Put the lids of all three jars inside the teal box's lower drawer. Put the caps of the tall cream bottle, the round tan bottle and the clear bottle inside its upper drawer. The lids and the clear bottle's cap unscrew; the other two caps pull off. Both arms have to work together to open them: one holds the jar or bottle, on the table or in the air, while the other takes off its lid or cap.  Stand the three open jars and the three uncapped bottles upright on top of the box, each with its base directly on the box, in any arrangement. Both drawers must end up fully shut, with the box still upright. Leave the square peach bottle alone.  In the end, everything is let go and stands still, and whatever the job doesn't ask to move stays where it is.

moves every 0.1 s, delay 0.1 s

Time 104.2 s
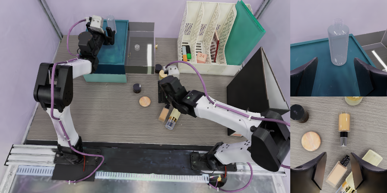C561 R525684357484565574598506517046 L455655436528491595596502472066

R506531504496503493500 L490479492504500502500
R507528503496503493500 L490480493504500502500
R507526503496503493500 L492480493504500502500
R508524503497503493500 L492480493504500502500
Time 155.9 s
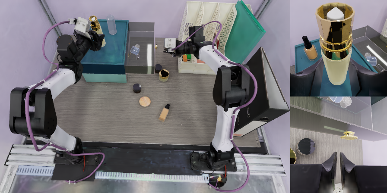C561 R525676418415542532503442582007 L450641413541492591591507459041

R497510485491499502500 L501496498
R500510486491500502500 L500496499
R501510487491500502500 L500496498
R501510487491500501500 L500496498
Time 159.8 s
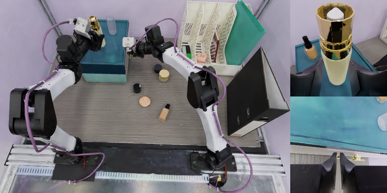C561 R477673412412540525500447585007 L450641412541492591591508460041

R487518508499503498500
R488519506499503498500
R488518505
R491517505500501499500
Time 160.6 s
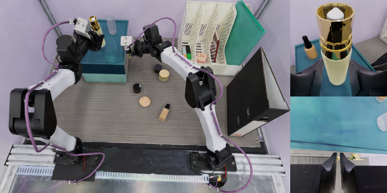C561 R476675413412541526501449586007 L450641412541492591591508460041

R536502512499500512540
R532496524501502515540
R521499530502501516516
R507501524502500513511
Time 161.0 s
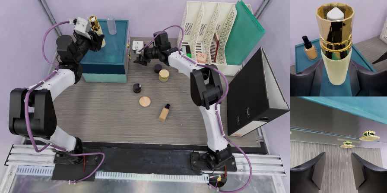C561 R487683415410536524506455589054 L450641412541492591591508460041

R499516520500499508500
R496534519498499504500
R495542520497500501500
R496540519497501501500
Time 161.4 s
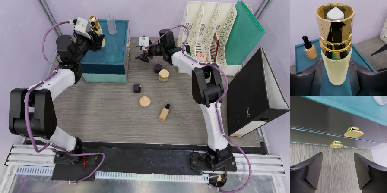C561 R488682420407528524509453588061 L450641412541492591591508460041

R499530518
R500521517
R501516517
R501516517
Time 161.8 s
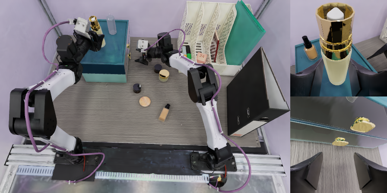C561 R487689422407528523508455589061 L450641412541492591591508460041

R501520516
R501522516
R501524516
R502523515
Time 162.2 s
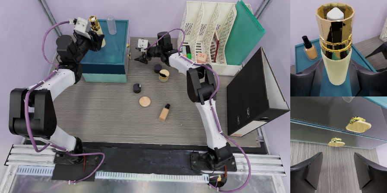C561 R487689425406527523509454588061 L450641412541492591591508460041

R503521512
R504520509498502499500
R504519507497502499500
R504519507497502499500
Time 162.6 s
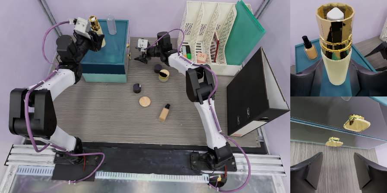C561 R487690426406526523509453588061 L450641412541492591591508460041

R503519507498502499500
R504519506498502499500
R503515504
R502506503
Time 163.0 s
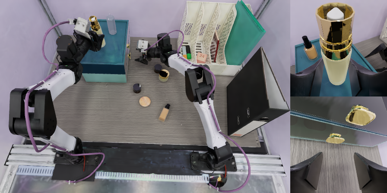C561 R487695427407527523509455589061 L450641412541492591591508460041

R500497503
R499493503
R499494502
R499495502
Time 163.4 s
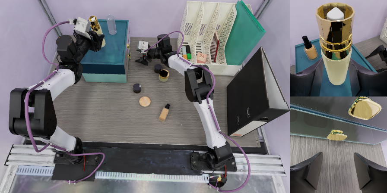C561 R488696427407528523509456589061 L450641412541492591591508460041

R499497501
R499497501
R500497501
R499497501
R499498500
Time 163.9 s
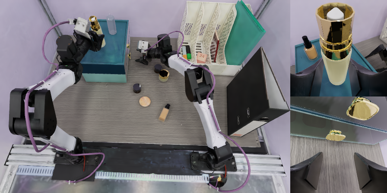C561 R488696428407527524510455589061 L450641412541492591591508460041

R499498500
R499498499
R499498499
R499498499
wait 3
R498499500 L501501501499499500490
R496500500499501500500 L501502503498497499490
R489501500 L504502509496495499490
R482502500 L506501515495493498490
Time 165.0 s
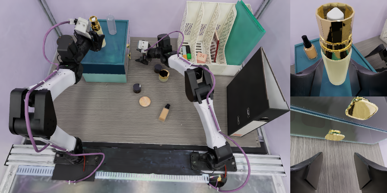C561 R488696428407527525510455589061 L450641412540492591591507460041

R474504500 L509500521495492498490
R470512498 L511501523494491498490
R473524496495500498500 L511504523493490498490
R479530495493500497500 L511504523492490497490
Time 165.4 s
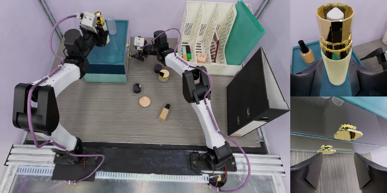C561 R481689430406523527512451586061 L455640418535495593594505465041

R486530496493501497500 L509504521493490497490
R486529494495500497500 L508504520494490497490
R486529493496500497500 L505506514496492497490
R487529492496499497500 L504507510497494498490
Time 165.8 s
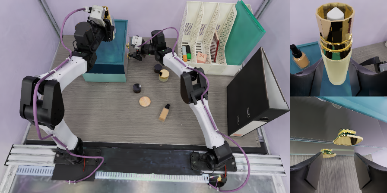C561 R479689431406523527513453587061 L460639425528499596596503472041

R487529492496499497500 L500511505498496498490
R487529492497499497500 L498511504499497499490
R488529491497499496460 L498511503
R488529491497499496460 L499512502
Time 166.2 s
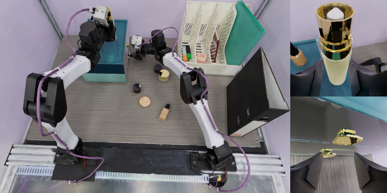C561 R479690431407524527513453587056 L461643426525502597597502475041

R489527492497499497460 L499512501
R491520493498499498477 L499512500
R491518492498498498481 L500513499
R492515493499498498495 L500515498
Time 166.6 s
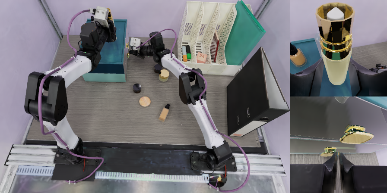C561 R478693431407526528514454588002 L461644427524502597597502476041

R493512493 L499516498
R494512492498498499500 L499516498
R498507493499497500500 L500515498
R503499495500497501500 L500514498
